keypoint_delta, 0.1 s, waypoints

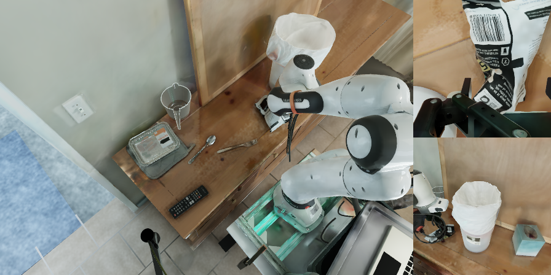R 285 1000 662, -5 99 13, -92 0 -40, 88. Camera 1073, -1 89 45, 100 2 0

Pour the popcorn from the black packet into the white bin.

R494528501502499500504501496
